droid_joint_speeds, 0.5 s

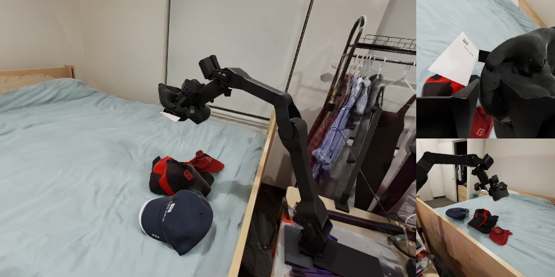R joints -24 120 129 -50 -14 -51, 529 -189 343, 77 -8 -64, 32 -81 49, 27. Camera 212 536 592, 24 -88 -42, -94 -31 11

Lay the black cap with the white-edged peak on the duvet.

[0.01, 0.00, 0.03, -0.02, -0.02, -0.06, 1.00]
